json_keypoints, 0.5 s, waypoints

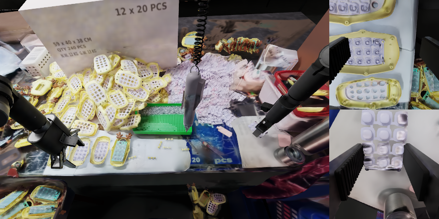R 546 -374 57, -1 0 -100, 58 -81 0, 42. L 430 311 58, -8 -2 -100, -100 0 8, 73. Camera 262 -34 597, 57 5 -82, 4 -100 -4
{"right": {"points": [547.2, -373.9, 176.6, 528.4, -348.5, 56.7, 564.6, -399.3, 56.5]}, "left": {"points": [439.0, 314.1, 177.6, 383.4, 311.4, 61.6, 476.1, 311.0, 54.4]}}

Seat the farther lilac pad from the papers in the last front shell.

{"right": {"points": [540.7, -362.3, 179.4, 523.9, -337.8, 60.2, 554.9, -380.3, 58.7]}, "left": {"points": [438.9, 314.1, 177.5, 382.4, 311.4, 61.6, 476.9, 311.0, 54.3]}}
